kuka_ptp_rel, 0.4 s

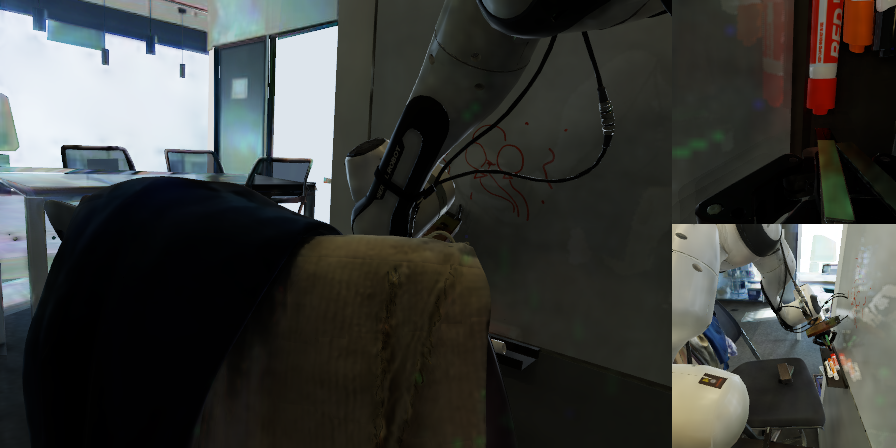R joints 3 36 -26 -104 -21 148 -4, 632 -312 148, 5 -47 -88, -7 88 -48, 0. Camera 103 403 439, 71 -68 -15, -69 -73 5

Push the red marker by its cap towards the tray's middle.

PTP_REL {A1 -1.27, A2 -11.72, A3 2.17, A4 -6.85, A5 3.99, A6 -4.87, A7 -6.27}
GRIP(43.3)
